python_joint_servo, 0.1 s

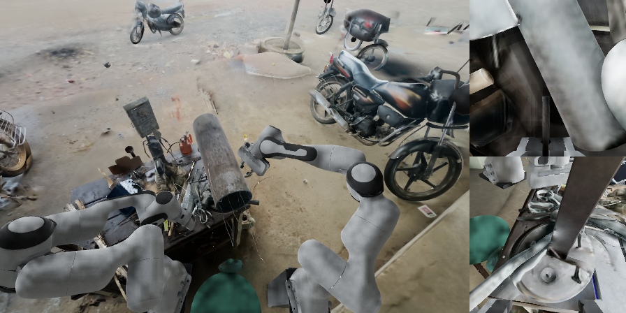R joints 140 -64 -109 -107 -23 119 -49, 516 -16 165, -43 50 -75, 77 64 0, 45. L joints -74 -59 118 -165 106 128 16, 257 327 12, -2 -4 -100, -44 -90 5, 4. Camera -109 10 1072, 62 3 -78, 5 -100 0
right.servo_j([2.444, -1.122, -1.903, -1.864, -0.399, 2.078, -0.847])
right.gripper.move(0.045)
left.servo_j([-1.285, -1.034, 2.057, -2.881, 1.843, 2.237, 0.275])
left.gripper.move(0.004)

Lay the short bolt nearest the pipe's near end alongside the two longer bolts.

right.gripper.move(0.046)
left.servo_j([-1.267, -1.022, 2.036, -2.895, 1.832, 2.234, 0.241])
left.gripper.move(0.000)
